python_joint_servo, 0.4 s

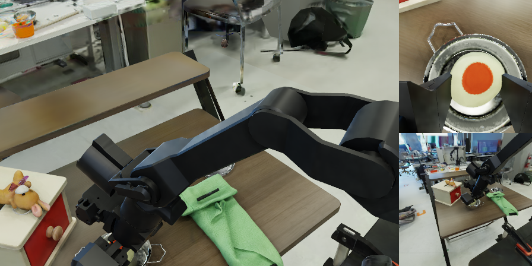R joints 15 141 97 -20 0 -1, 528 140 30, 42 11 -90, 27 -96 1, 40. Camera 133 333 576, 59 -55 -59, -69 -73 0
arm.servo_j([0.260, 2.464, 1.688, -0.346, 0.003, -0.013])
arm.gripper.move(0.040)

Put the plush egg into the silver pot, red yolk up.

arm.servo_j([0.261, 2.459, 1.675, -0.336, 0.006, -0.011])
arm.gripper.move(0.060)
